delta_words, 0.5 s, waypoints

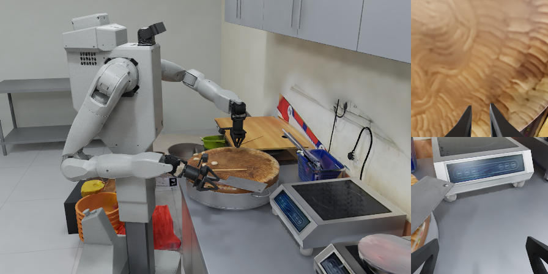R 46 736 1438, 92 37 -10, -10 -2 -99, 89. L 174 747 1917, -1 100 -1, -26 0 97, 18. Camera 935, 0 34 94, 100 0 0

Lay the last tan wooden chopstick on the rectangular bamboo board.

L left 79 down 14 near 194 cw 15 open 1
